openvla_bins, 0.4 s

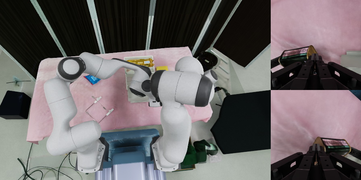R 308 45 1165, -41 40 82, -81 24 -53, 1. L 184 67 1152, 36 27 89, -93 6 36, 1. Camera 1145, 1 -47 -88

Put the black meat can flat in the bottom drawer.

110 113 99 127 131 130 0 111 112 99 128 128 131 0
